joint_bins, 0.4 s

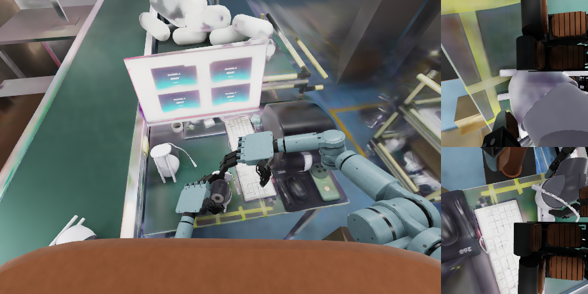R joints 150 -104 80 10 -102 63 -101, 428 -84 152, -18 -24 -95, -50 -81 30, 122, tips -78 -50 122, -114 -187 106, -89 -199 102, -14 -81 62, 6 -92 53. L joints -95 -119 -165 -7 -99 -82 5, 393 17 48, -2 -60 -80, 97 16 -15, 79, tips -68 67 111, -94 164 114, -68 172 112, -12 82 61, 8 92 53. Torso joints 191. Base. Camera 62 3 776, 62 2 -79, 1 -100 -1

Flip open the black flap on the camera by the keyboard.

127 128 128 129 128 128 128 217 128 128 128 128 128 128 128 128 128 128 128 128 128 128 128 128 128 128 128 128 128 128 59 128 128 128 128 128 128 128 128 128 128 128 128 128 128 128 128 128 128 128
